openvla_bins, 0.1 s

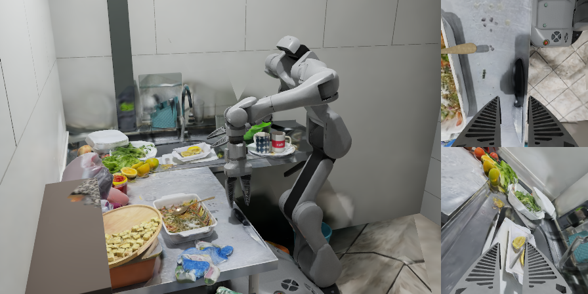R -53 -28 2203, -88 45 18, -33 -84 44, 49. L 71 214 1542, 5 98 21, 95 -12 30, 55. Camera 810, 0 -94 -34

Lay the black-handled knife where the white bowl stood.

128 128 128 128 128 128 105 126 125 126 127 128 129 120
